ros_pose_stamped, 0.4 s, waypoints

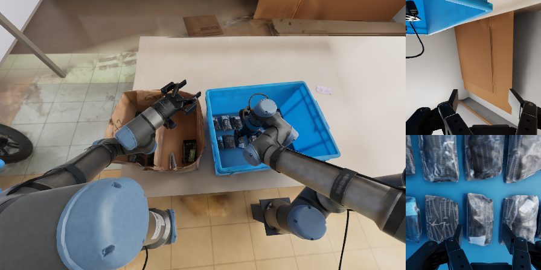R 415 -220 59, 1 0 -100, 8 -100 0, 59. L 510 58 375, 67 -74 0, 74 67 0, 75. Camera 117 64 831, 39 -7 -92, -7 -100 4
right_pose: {position: {x: 0.4152, y: -0.2199, z: 0.0586}, orientation: {x: 0.999, y: 0.042, z: 0.003, w: 0.002}}
right_gripper: {position: 0.0588}
left_pose: {position: {x: 0.5104, y: 0.0581, z: 0.3752}, orientation: {x: 0.287, y: 0.647, z: -0.287, w: 0.646}}
left_gripper: {position: 0.0746}

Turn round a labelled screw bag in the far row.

right_pose: {position: {x: 0.4147, y: -0.2188, z: 0.0197}, orientation: {x: 0.999, y: 0.041, z: 0.003, w: 0.002}}
right_gripper: {position: 0.0583}
left_pose: {position: {x: 0.5103, y: 0.0581, z: 0.3752}, orientation: {x: 0.286, y: 0.647, z: -0.287, w: 0.646}}
left_gripper: {position: 0.0740}
